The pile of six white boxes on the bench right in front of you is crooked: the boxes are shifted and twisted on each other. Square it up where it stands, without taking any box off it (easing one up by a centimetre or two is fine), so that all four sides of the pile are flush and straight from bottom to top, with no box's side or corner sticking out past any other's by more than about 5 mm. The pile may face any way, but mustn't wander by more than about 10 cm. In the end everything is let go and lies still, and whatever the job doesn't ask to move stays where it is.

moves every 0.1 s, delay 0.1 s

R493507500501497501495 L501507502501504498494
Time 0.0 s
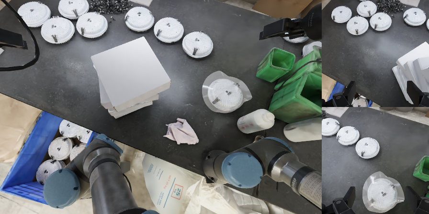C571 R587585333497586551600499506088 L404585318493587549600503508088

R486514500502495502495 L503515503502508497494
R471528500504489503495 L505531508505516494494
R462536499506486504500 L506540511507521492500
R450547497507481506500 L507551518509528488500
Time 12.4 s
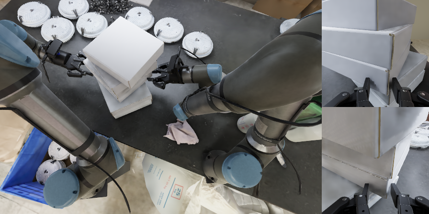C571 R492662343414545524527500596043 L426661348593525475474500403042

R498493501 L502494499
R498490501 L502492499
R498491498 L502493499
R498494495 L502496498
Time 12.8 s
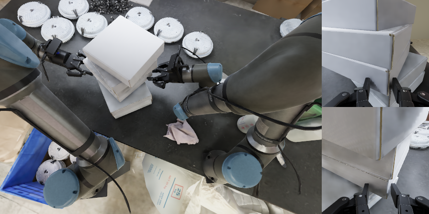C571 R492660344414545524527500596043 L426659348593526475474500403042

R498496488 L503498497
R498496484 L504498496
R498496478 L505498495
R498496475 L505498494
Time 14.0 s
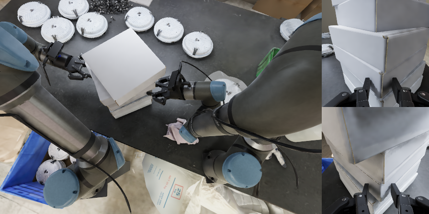C571 R492659322414545524527500596043 L430659342593526475474500404043

R498498495 L502500499
R499500497 L501502499
R500501499500500501518 L500503500499500500518
R500501499500500501518 L500503499499500500518
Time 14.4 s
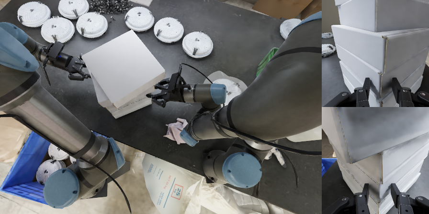C571 R492659320414545524527500596043 L430659342593526475474500404043

R506500498500500501536 L494502501499500500536
R512501497500500500523 L488501503500500500524
R520499495500500500517 L480499506500500500517
R522497495500500501506 L477498506500500500508
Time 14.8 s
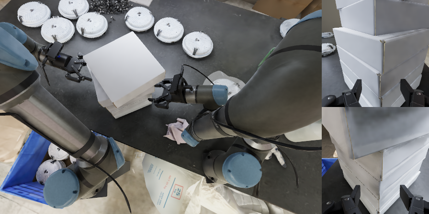C571 R495660319414544524527500596079 L427659343593525474474500404078

R515485497502500507500 L484485503
R505474501503500512500 L493473499
R498471503504500514500 L500467497
R498474504504500513500 L499472498
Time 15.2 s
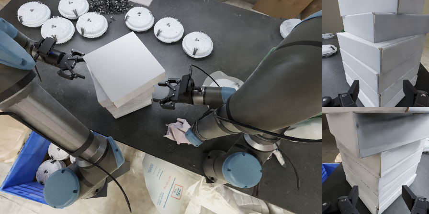C571 R499652319409533525526500596079 L423652343593525474474499404078

R499486502502500508500 L499484499
R500493501501500504500 L499493499
hold
hold
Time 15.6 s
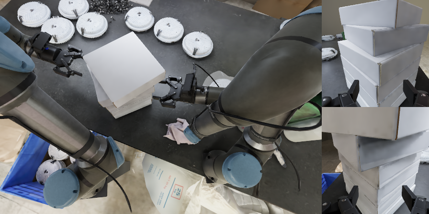C571 R498649319407526525526500596079 L424648343593525474474499404078

hold
hold
R491500503500501500479 L508500498501500500479
R483500505500501500479 L517500495501500500479
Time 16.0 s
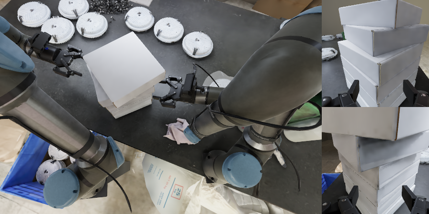C571 R498649319407526526527500596079 L424648343593525474474500404078

R481500505500500500464 L520500495500500500464
R486500504500500500480 L515499496500500500479
R492500502500500500485 L508499499500500500485
R494499501 L505498499
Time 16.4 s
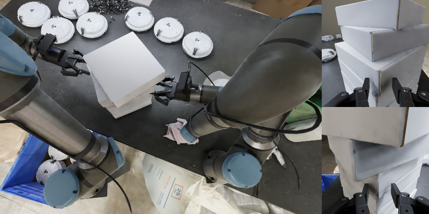C571 R492648321407526526527500596043 L429648341593525475474500403042

R497498500 L503498500
R498497500 L503497499
R498495500 L503495499
R499493500 L503493499
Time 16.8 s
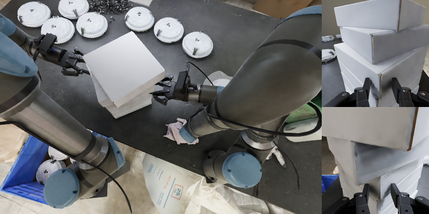C571 R492648321407526526527500596043 L430647341593526475474501403043

R498494500 L503494500
R498496499 L502497501
R498499498 L502499502
R498498497 L503499502
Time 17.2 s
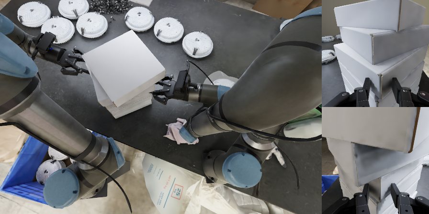C571 R492647321407526527527500596043 L430646341593526475474501403043

R499500497 L502501502
R499502498 L501503501
R500503499500499500518 L501504501499500500518
R500502499500499500518 L500503501499500500518
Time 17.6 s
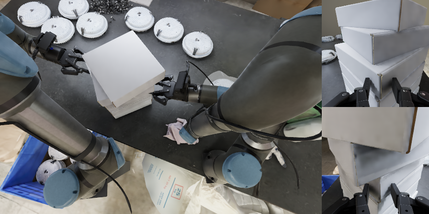C571 R491647321407526526527500596043 L430646342593526475474501404043

R506500498500500500536 L495502502499500500536
R512500496500500500523 L488501503500500500524
R520499493500500500518 L482499505500500500517
R523497492500500500506 L479498506500500500508
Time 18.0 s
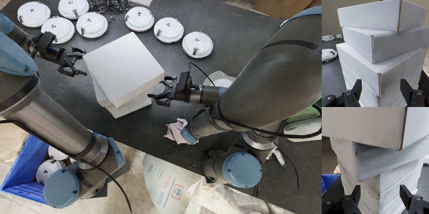C571 R495648319407526526527500596079 L426646343593526475474500403079

R518483488 L492485504
R512470485500500501500 L505472501
R507465482 L517466499
R508471481500500502500 L518470500
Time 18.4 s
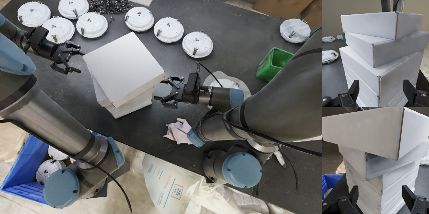C571 R500639315407526526527500596079 L426639343593526475474500403078

R505484488 L512483500
R502493494 L505492501
L501499501
L500500501
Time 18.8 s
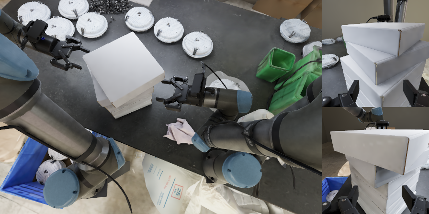C571 R502635312407524526527500596079 L429634343593526475474500403078

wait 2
R491500502500500500479 L510500497500500500479
R482500505500500500479 L519500495500501500479
R480500506501499500464 L520500494500500500464
R485500505500499500480 L514500496500500500478
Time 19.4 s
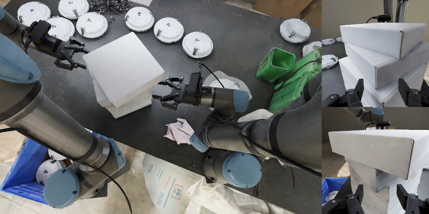C571 R497635313407524526527500596058 L434634342593526474473500404057

R492499503500500500485 L507499497500500500485
R495499501 L505498498
R498498501 L503497499
R498497501 L503497499
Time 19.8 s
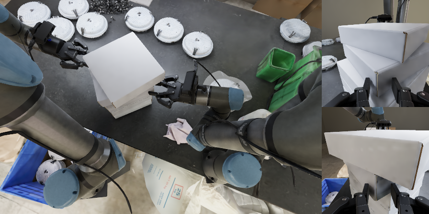C571 R495635314407525526527500596043 L436634342593526474473500404042

R498495501 L502495499
R498493501 L502493499
R497494503 L500493499
R497496505 L499496499
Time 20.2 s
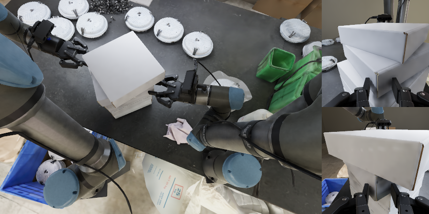C571 R495633314407525526527501596043 L436633342593526474473500404042

R495497509 L495498499
R494498512 L492499498
R493498514 L490499498
R493499515 L490499498
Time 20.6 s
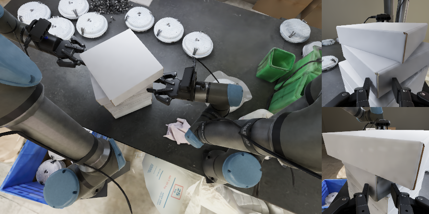C571 R493633317407525526527501596043 L433632342593527475474501404042

R495499512 L493498498
R496499510 L495498498
R498501505 L498500498
R499502503 L498503499
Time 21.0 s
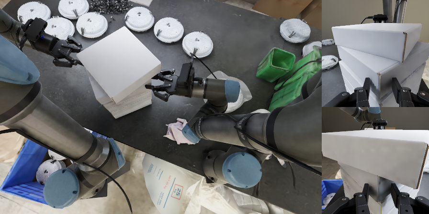C571 R491633320407525526527501596043 L430632342593526475474500404042

R500503501501500500518 L500504498499500499518
R501502501501500500518 L500503499499500499518
R508501499500500500536 L494502501500500499536
R515501497500500500524 L487501503500500500524
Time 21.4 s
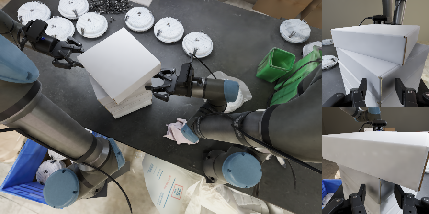C571 R493634320407525526527500596067 L429633342593525474473500404065

R523499495500500500518 L480499505500500500518
R526497495500500500506 L478498505500500500509
R525483503 L487482500
R521471511 L498468492
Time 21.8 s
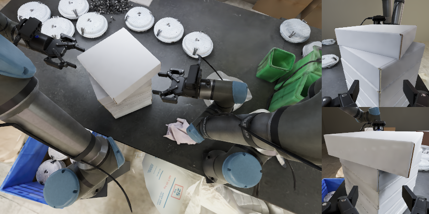C571 R501633319407525525527501596079 L423632343593525474473500404078

R518465518501500499500 L512465478
R518469519 L517473469
R512482513 L513487476
R505492506 L505494490
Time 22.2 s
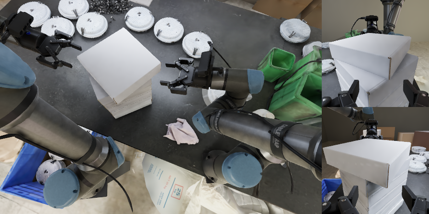C571 R507621325407526526527500596079 L428621335593525474473500404078

hold
hold
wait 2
R492500502499500499479 L509500496500500500479
R484500504499500499479 L519500492500500500479
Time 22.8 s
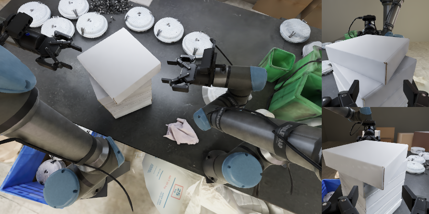C571 R505622325407526526527500596071 L429621334593525474473500404071

R482499505500500500464 L522500492500500500464
R486499504500500500480 L516500495500500500478
R492499502500500500485 L509499498500500500484
R495498501 L506499498
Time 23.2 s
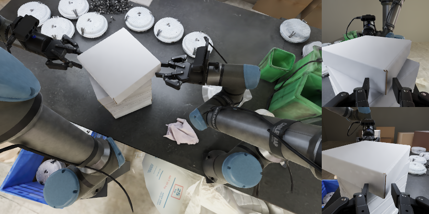C571 R501622326407527525527500596043 L434621332593525474473500404042

R498497501 L504498499
R498496501 L504497499
R498495501 L503495499
R498494500 L503493499
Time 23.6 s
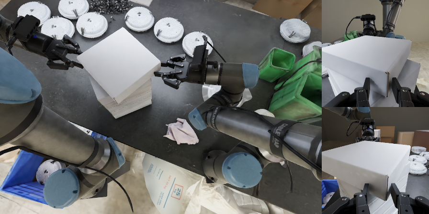C571 R500621327407527526527500596043 L435620332593525474474500404042

R497495499 L501495501
R496497497 L500497503
R492498494 L497499508
R490498491 L496499511
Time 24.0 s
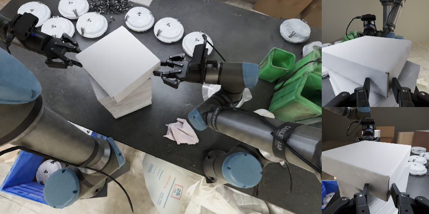C571 R499620326407527526527500596043 L434619333593526474473501404042

R486498489 L494499514
R486499489 L495499515
R485499489 L495499515
R486499490 L496499514
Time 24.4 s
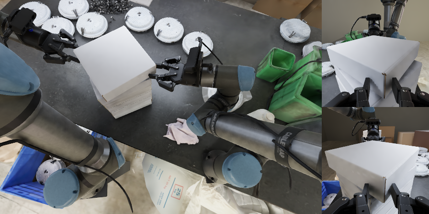C571 R494620323407527526527500596043 L431619338593526474473501404042

R489498492 L498499511
R492499494 L500499508
R496500497 L501501504
R499503498 L501503501
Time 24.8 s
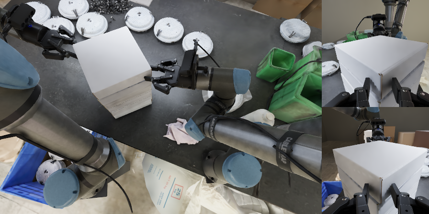C571 R491619320407527526527500596043 L430619342593526474473501404042

R501503499500500500518 L501503500499500500518
R501503499500500500518 L501503500499500500518
R507501498500500500536 L495502502499500500536
R512501496500500500524 L489502504500500500524
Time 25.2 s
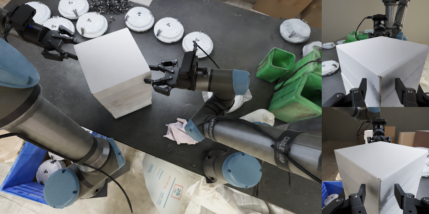C571 R492620320407527526527500596061 L430620342593525474474500404060

R520506495500500500518 L481506505500500500518
R522511495500500499506 L478511506500500500509
R516527497500500497500 L485527503
R507539499499500496500 L494540502
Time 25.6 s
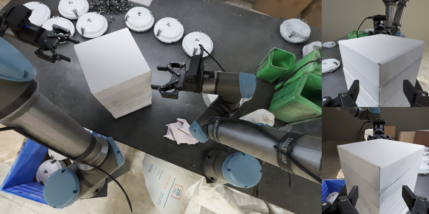C571 R499624318407528525526500596079 L423624344593525474474500404078

R501554500498500494500 L501555499
R500559500498500494500 L501560499
R500563500498500493500 L501564499
R500564501498500494500 L501564499
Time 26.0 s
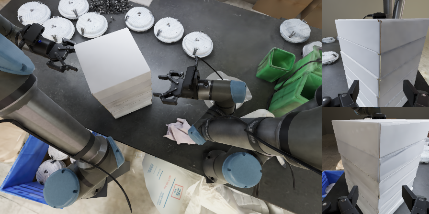C571 R499645318410535525527500596079 L423645344593525474473500404078

R501564500498500493500 L501564499
R501564500498500494500 L501564498
R500557500499500494500 L501557499
R500550501499500494500 L501551499
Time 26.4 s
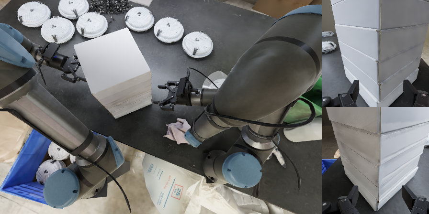C571 R499668318413543524527501596079 L423667343593525474473500404078

R500529501499500496500 L501529499
R500512500 L501513499
hold
hold
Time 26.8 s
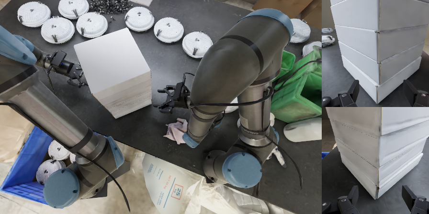C571 R499675318414546523527501596079 L423675343593525474473500404078

hold
R491500503501500500479 L510500497500500500479
R481500506501500500479 L519500494500500500479
R479500507500500500464 L521500495500500500464
